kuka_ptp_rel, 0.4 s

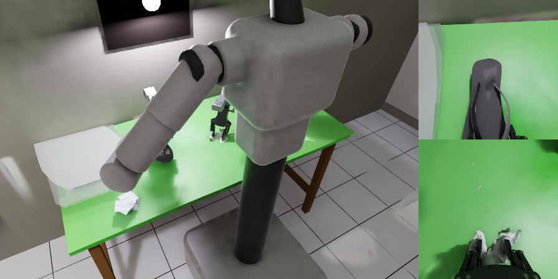R joints 55 25 -94 -64 7 -10 60, 339 -28 22, -30 38 -87, 77 64 1, 37. L joints 3 46 32 -115 -83 41 53, 357 232 77, 44 -1 -90, -2 -100 0, 58. Camera -504 473 837, 67 -36 -65, -47 -88 1

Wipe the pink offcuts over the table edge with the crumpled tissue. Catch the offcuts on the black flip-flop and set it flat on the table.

R: PTP_REL {A1 0.67, A2 -0.14, A3 -1.42, A4 -0.30, A5 0.72, A6 -0.16, A7 -0.67}
R: GRIP(36.5)
L: PTP_REL {A1 1.24, A2 0.59, A3 -0.08, A4 -0.94, A5 0.31, A6 -0.77, A7 0.03}
L: GRIP(17.2)
